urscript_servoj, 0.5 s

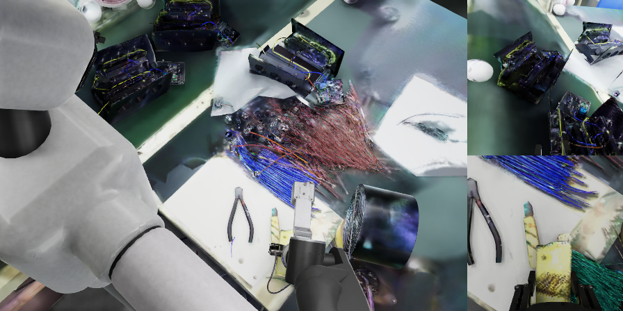R joints 11 93 -57 -127 76 32 -11, 258 -277 47, 26 21 -94, 53 -85 -5, 47. L joints 34 36 -45 -103 -25 42 -56, 343 463 145, 70 -33 -63, -26 -94 21, 30. Camera -32 -374 973, 37 33 -87, 67 -74 0
servoj([0.1964, 1.6151, -0.9866, -2.2177, 1.3313, 0.5631, -0.1854]) # right
rq_move(85) # right
servoj([0.5914, 0.6233, -0.7913, -1.7969, -0.4295, 0.7253, -0.9760]) # left
rq_move(147) # left

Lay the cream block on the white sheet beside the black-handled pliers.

servoj([0.2884, 1.0532, -0.9761, -2.2594, 1.5220, 0.9393, -0.7513]) # right
rq_move(246) # right
